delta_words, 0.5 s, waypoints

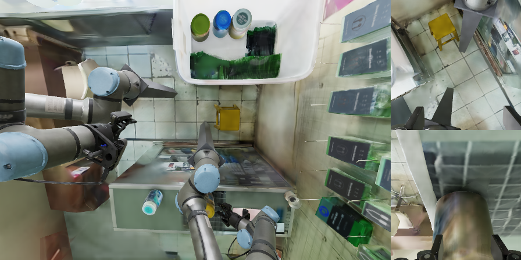R 101 898 -701, -67 74 -1, 1 -1 -100, 57. L -258 513 -114, 18 98 -9, -47 0 -88, 87. Camera 1257, -5 98 -20, 100 6 0

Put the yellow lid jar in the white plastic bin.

R left 4 down 34 away 2 tipaway 1 close 1 L right 0 open 1
